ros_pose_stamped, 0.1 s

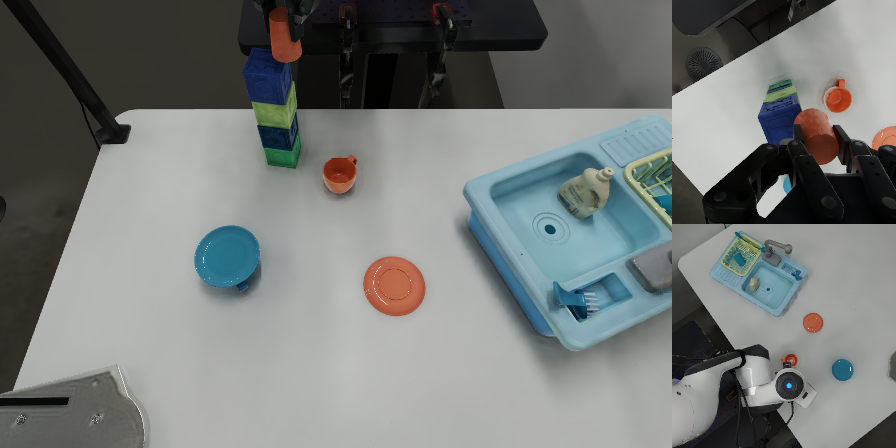R 375 -198 263, 1 2 -100, 50 87 3, 34. Camera 813 -144 558, -46 1 -89, 3 100 0
pose: {position: {x: 0.3747, y: -0.1985, z: 0.2633}, orientation: {x: 0.257, y: 0.966, z: 0.013, w: 0.002}}
gripper: {position: 0.0341}

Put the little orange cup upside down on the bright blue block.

pose: {position: {x: 0.3740, y: -0.2273, z: 0.2625}, orientation: {x: 0.265, y: 0.964, z: -0.001, w: 0.001}}
gripper: {position: 0.0000}
